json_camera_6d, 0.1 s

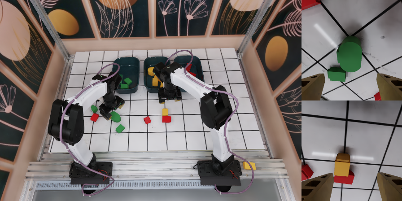R 98 1 990, 6 50 87, 99 -15 1, 56. L -190 61 984, 3 56 83, 61 -67 43, 67. Camera 956, -2 -50 -87
{"right": {"position": [0.098, 0.001, 0.990], "rotation": [-0.137, -0.855, 0.500, 0.989, -0.150, 0.014], "gripper": 0.056}, "left": {"position": [-0.190, 0.061, 0.984], "rotation": [-0.792, -0.495, 0.357, 0.610, -0.667, 0.428], "gripper": 0.067}}

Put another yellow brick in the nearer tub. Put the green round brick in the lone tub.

{"right": {"position": [0.081, 0.042, 0.995], "rotation": [0.008, -0.848, 0.530, 0.999, -0.022, -0.049], "gripper": 0.056}, "left": {"position": [-0.193, 0.065, 0.991], "rotation": [-0.786, -0.511, 0.347, 0.618, -0.656, 0.434], "gripper": 0.068}}
